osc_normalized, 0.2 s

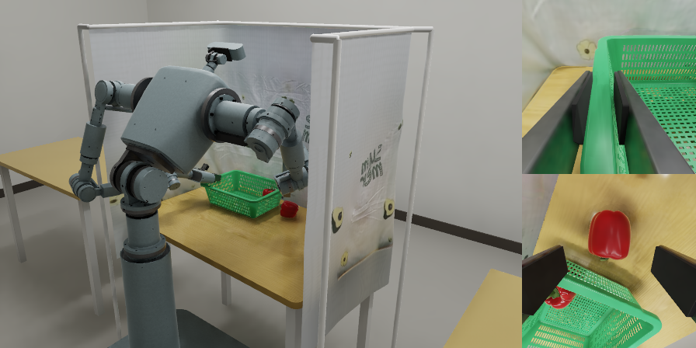R 512 -50 127, -2 2 -100, -85 -52 0, 88. L 462 340 106, 94 0 -35, 0 -100 1, 19. Camera -968 -1154 874, 72 61 -34, 65 -76 0

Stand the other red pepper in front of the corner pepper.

[-0.007, -0.003, -0.013, -0.003, 0.001, 0.001, -1.00, 0.000, 0.000, 0.000, 0.000, 0.000, 0.000, 0.68]
